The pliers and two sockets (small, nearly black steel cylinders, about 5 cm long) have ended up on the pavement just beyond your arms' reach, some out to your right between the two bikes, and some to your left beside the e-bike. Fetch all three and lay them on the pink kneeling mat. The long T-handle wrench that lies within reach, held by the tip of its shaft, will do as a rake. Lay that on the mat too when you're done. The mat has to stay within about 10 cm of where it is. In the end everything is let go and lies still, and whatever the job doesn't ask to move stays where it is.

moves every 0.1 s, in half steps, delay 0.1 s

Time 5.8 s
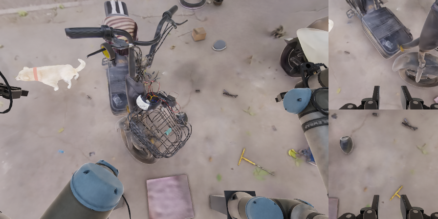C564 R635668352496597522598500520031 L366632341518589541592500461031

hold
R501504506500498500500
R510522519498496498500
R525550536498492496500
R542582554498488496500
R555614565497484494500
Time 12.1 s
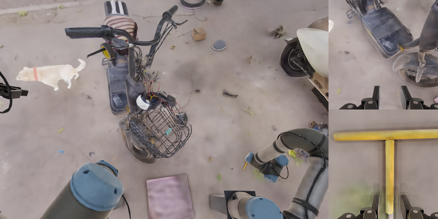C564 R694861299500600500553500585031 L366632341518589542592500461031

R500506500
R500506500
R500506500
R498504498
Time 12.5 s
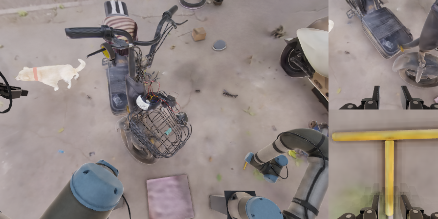C564 R694861299500600500553500585031 L366632341518589542592500461031

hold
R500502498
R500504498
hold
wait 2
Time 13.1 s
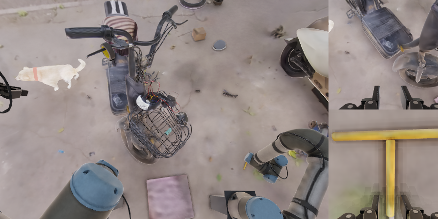C564 R694862298500600500553500585031 L366632341518589542592500461031

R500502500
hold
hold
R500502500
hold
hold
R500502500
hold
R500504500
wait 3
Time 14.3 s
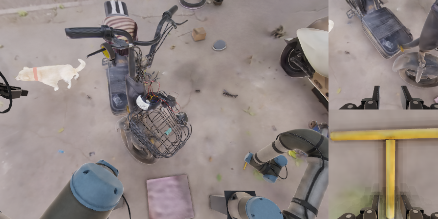C564 R694863298500600500553500585031 L366632341518589542592500461031

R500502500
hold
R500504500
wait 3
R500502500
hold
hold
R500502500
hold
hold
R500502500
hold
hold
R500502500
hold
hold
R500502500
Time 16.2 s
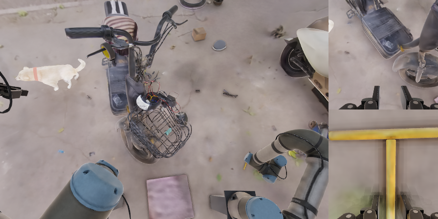C564 R694865298500600500553500585031 L366632341518589542592500461031

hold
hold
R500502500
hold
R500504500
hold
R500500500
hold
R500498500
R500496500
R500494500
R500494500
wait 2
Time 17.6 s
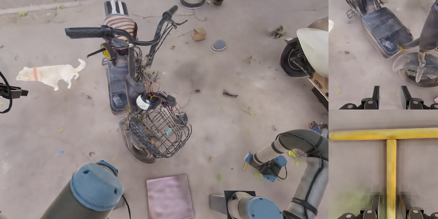C564 R694864298500600500553500585031 L366632341518589542592500461031

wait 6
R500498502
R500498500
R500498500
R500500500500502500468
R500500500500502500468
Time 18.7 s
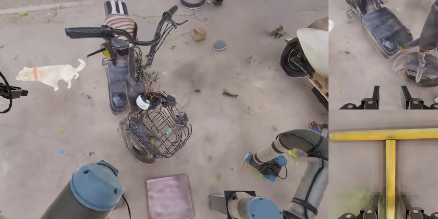C564 R694864299500600500553500585031 L366632341518589542592500461031

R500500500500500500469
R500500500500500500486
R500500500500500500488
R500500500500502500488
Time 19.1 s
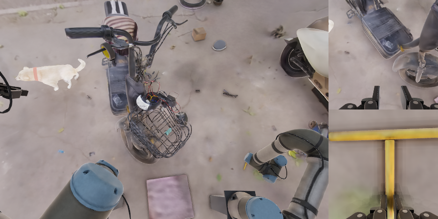C564 R694864299500600500553500585012 L366632341518589542592500461031

R500500500500500500488
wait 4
R500480500
R500462500
R500434500
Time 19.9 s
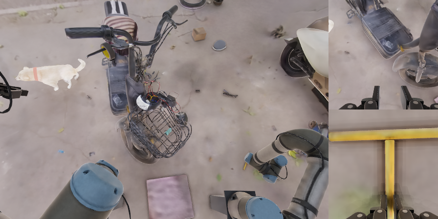C564 R694862298500600500553500585012 L366632341518589542592500461031

R502422500
R502424500
R502438500
R500468500
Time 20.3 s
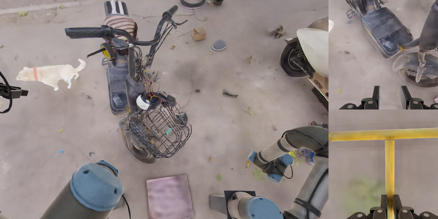C564 R694849299500600500553500585012 L366632341518589542592500461031

R500486500
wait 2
R491496507
R468486525504500500490
R431470552506502501490
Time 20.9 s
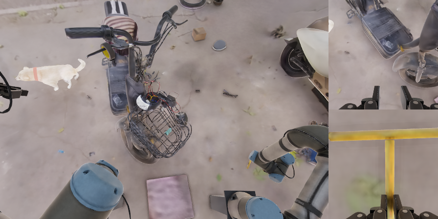C564 R693846299500600500553500585012 L366632341518589542592500461031

R395454575510502503490
R362440586512504505490
R336426586515504507490
R315416576515504511490
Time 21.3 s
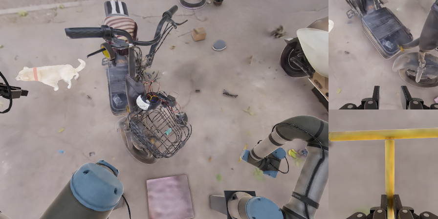C564 R673837312498600506555496583012 L366632341518589542592500461031

R302408561513502513490
R302406541511502515490
R308406520509504517490
R321408501504504518490
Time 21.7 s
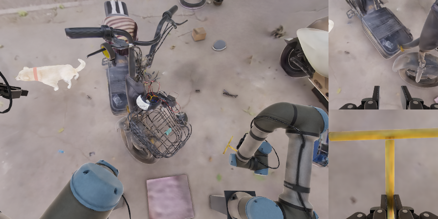C564 R638821322490599514557494582012 L366632341518589542592500461031

R342414488503502516490
R371426481501500514490
R405444480501500512490
R443464485499500508490
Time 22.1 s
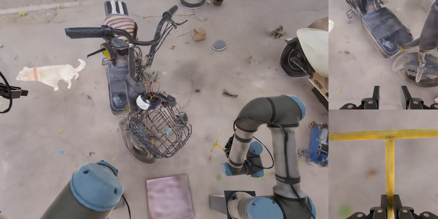C564 R610806320480597516558499581012 L366632341518589542592500461031

R474484494
R494496499
hold
hold
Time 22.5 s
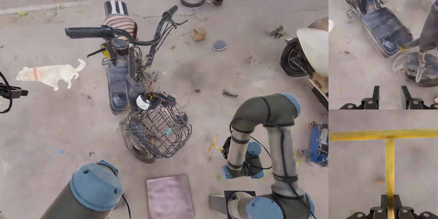C564 R605803319478596515558500581012 L366632341518589542592500461031

hold
R496500502
R492502501
R482506502498504500490
R472510504496506500490
R461514505494506501490
R453516504494506501490
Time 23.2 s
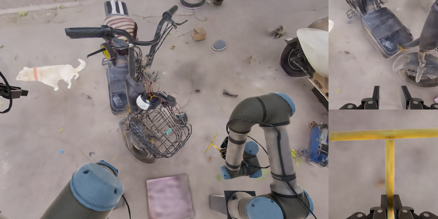C564 R602804319478597515560501580012 L366632341518589542592500461031

R444520503492508501490
R434522500492510499490
R428524498490512499490
R422526493490512499490
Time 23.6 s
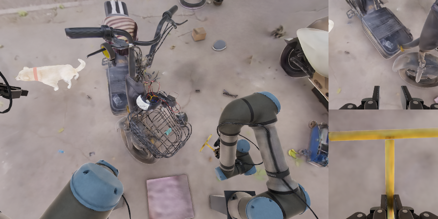C564 R591807320479597511565505576012 L366632341518589542592500461031

R416528491490512499490
R409532486490514497490
R405532480488514497490
R402534472488516495490
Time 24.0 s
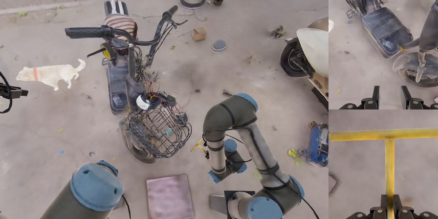C564 R575812318480598507571509570012 L366632341518589542592500461031

R401536463490516495490
R397538457490518495490
R398538451490518495490
R400538443491518493490
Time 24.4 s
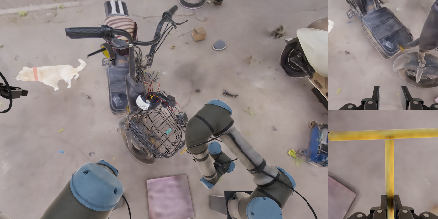C564 R557819312483599502578512561012 L366632341518589542592500461031

R403538433493518491490
R406538428495518492490
R411538420495518492490
R417540415495518492490
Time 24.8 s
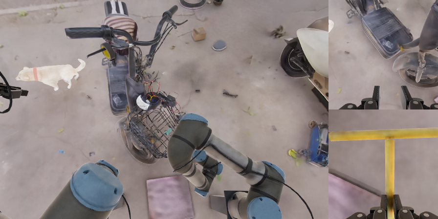C564 R537827298489599500586510550012 L366632341518589542592500461031

R424540409497518494490
R430540408499518494490
R436538404499518494490
R444536403499518492490
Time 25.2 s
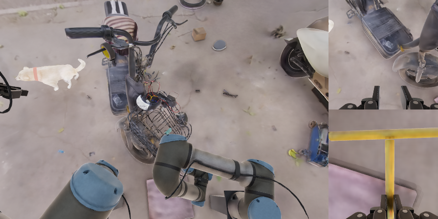C564 R525833283492600499591508541012 L366632341518589542592500461031

R452536400501518492490
R460534402503516494490
R466534403502516496490
R474532407502514496490
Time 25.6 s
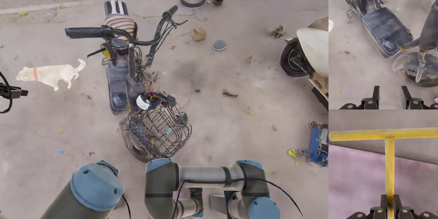C564 R516839265496600500595504531012 L366632341518589542592500461031

R479530412502514496490
R487528417502514496490
R491526423502514496490
R494524429502512498490
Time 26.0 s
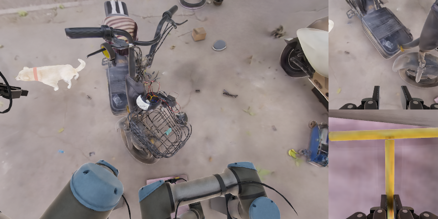C564 R512844249498600501598502522012 L366632341518589542592500461031

R497520438502510498490
R501518446502508498490
R500514454502506498490
R501514464502506498490
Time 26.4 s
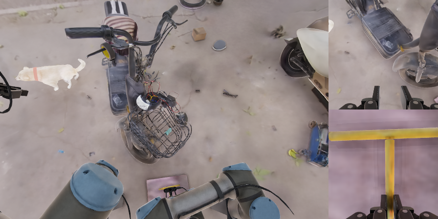C564 R511848238499600503599500516012 L366632341518589542592500461031

R502510474
R503506484
R503502494
hold
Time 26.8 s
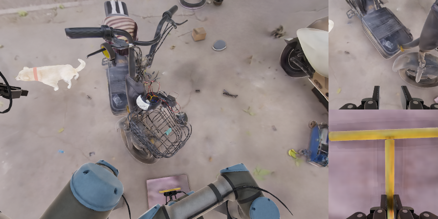C564 R511849233500600503599500513012 L366632341518589542592500461031

hold
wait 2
R500514500
R500526500
R502534500
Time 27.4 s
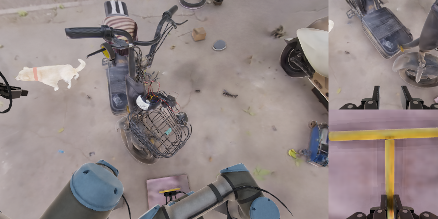C564 R511851233500600503599500513012 L366632341518589542592500461031

R502524500
R500522500
R498520500
R500518500
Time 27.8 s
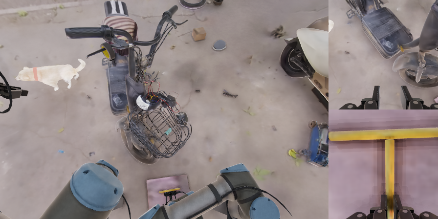C564 R511855233500600503599500513012 L366632341518589542592500461031

R502512500
R502506500500500500520
R500502500500500500520
R498500500500500502520
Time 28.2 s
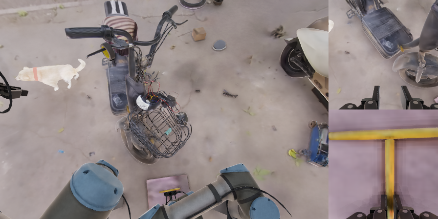C564 R511857234500600503599499513016 L366632341518589542592500461031

R500500500500500500511
hold
hold
hold
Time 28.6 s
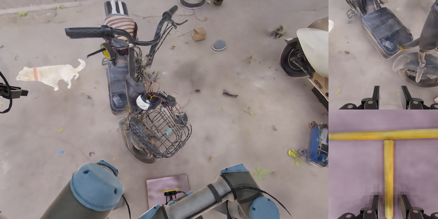C564 R512858234500600504599499513032 L366632341518589542592500461031

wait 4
R498482500
R500464500
R500438500
R502428500
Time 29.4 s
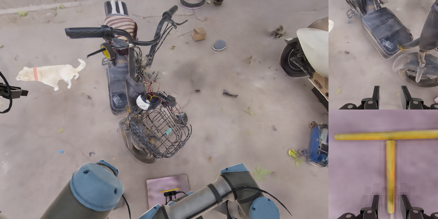C564 R511853233500600503599500513032 L366632341518589542592500461031

R502432500
R504444500
R502470500
R502486500
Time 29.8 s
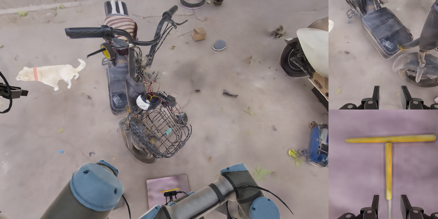C564 R511842233500600503599500513032 L366632341518589542592500461031

hold
hold
R497496470
R488482403496502500500
R488470340494502499500
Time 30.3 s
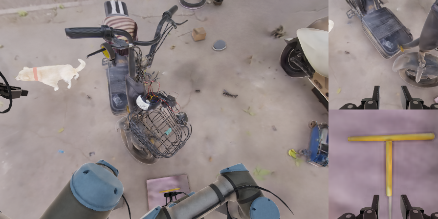C564 R511840230500600503599500513032 L366632341518589542592500461031

R493470347492502499500
R501484418
R502496478
hold
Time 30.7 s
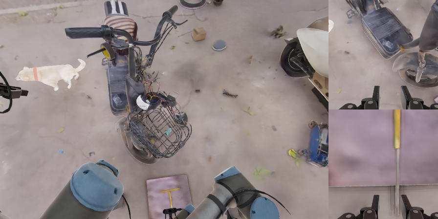C564 R510836208500600499599500512032 L366632341518589542592500461031

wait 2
R503510490504500498500
R510530459514500497500
R519554419526500498500
R532570390534500501500
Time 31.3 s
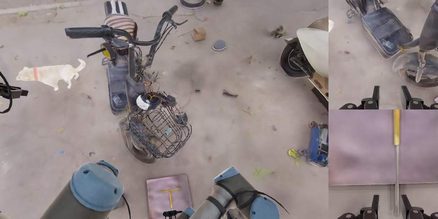C564 R510839204501600505599498512032 L366632341518589542592500461031

R540568383536498505500
R541556395531498509500
R530536428521498508500
R515518467510498505500
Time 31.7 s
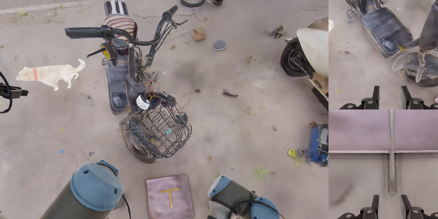C564 R517850184498597525599499513032 L366632341518589542592500461031

R504506494
hold
hold
hold
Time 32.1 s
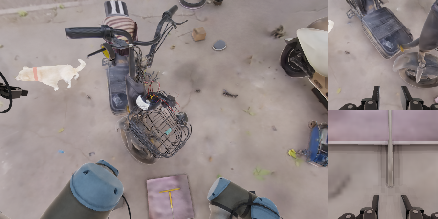C564 R518852182496596527599500513032 L366632341518589542592500461031

hold
R501506512
R498512522
R497516530
R496510522
R498512520500502500500
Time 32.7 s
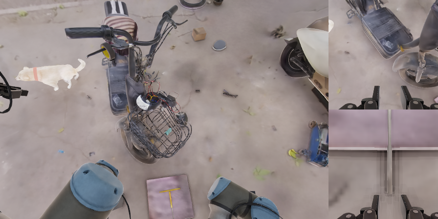C564 R518854185496596527599500514032 L366632341518589542592500461031

R498514522
R498520528
R494518526
R496518526
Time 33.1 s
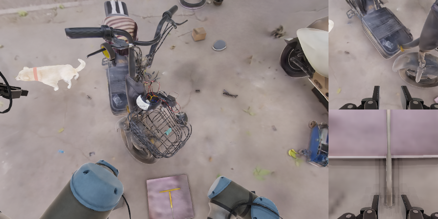C564 R517857190497596528599500513032 L366632341518589542592500461031

R496522520
R497528514
R497522508
R498512504
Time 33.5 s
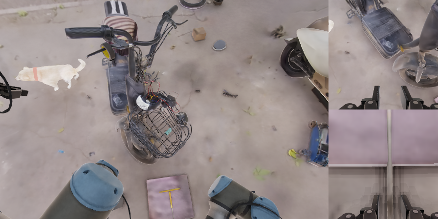C564 R517861193497596528599500513032 L366632341518589542592500461031

R498506500
R498506500
R500506500
R500504500500502500468
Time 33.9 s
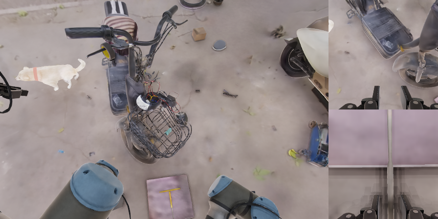C564 R517862194497596528599500513032 L366632341518589542592500461031

R498502498500502500468
R498500498500502500469
R500500500500500500486
R498500498500500500492
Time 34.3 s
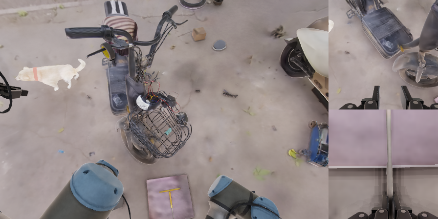C564 R517862194497596528599500512008 L366632341518589542592500461031

R498500498500500500492
R500500498500500500492
hold
hold
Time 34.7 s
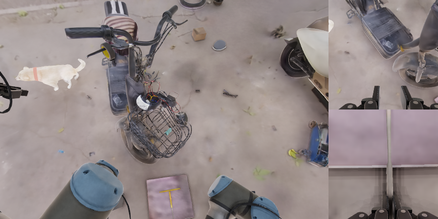C564 R517862194497596528599500512008 L366632341518589542592500461031

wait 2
R500474500496500500492
R500450500494500499492
R500412504490500499492
R497394508486500499492
R496378520484500499492
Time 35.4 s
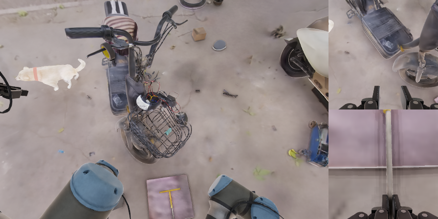C564 R517852194497597523599500512008 L366632341518589542592500461031

R496378528484500499492
R495380540484500497492
R494384548484500497492
R493390562484500499492
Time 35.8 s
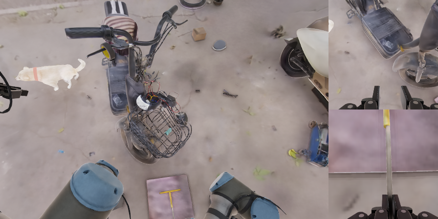C564 R516830199499599513599500512009 L366632341518589542592500461031

R492396570484500499492
R490398573484500499492
R490400571484500499492
R494392546492500499492
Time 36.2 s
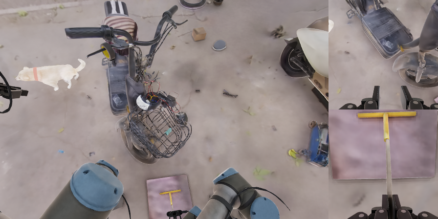C564 R515810211500600503599500512009 L366632341518589542592500461031

R498384522
R500396500
R500418502
R500458502
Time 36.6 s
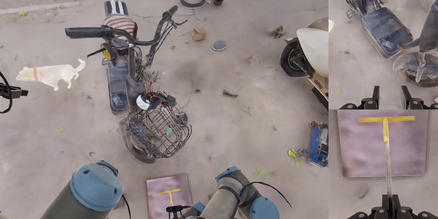C564 R514791216500600500599500512009 L366632341518589542592500461031

R500484502
hold
hold
hold
hold
